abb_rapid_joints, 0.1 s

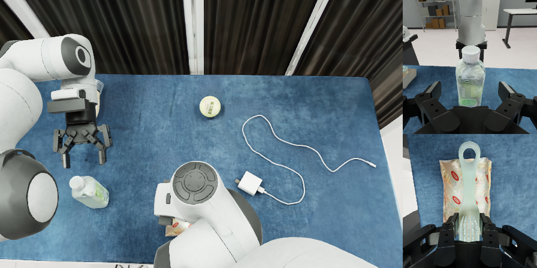R joints 11 5 21 -153 -4 157 -95, 349 -24 81, -1 0 -100, 100 -7 -1, 30. L joints 8 61 -6 -63 1 54 134, 472 277 117, -94 -9 -34, -8 100 -4, 85. Camera 245 -43 843, 39 2 -92, 0 -100 -2
T_ROB_R: MoveAbsJ [11.3,5.0,20.9,-153.0,-4.3,157.2,-95.4], vmax, fine, tool0;
T_ROB_R: g_MoveTo 30.5;
T_ROB_L: MoveAbsJ [7.8,61.4,-5.7,-62.8,1.4,53.9,133.7], vmax, fine, tool0;
T_ROB_L: g_MoveTo 85.0;

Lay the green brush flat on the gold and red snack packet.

T_ROB_R: MoveAbsJ [11.0,4.3,21.1,-153.5,-4.0,157.4,-97.0], vmax, fine, tool0;
T_ROB_R: g_MoveTo 0.0;
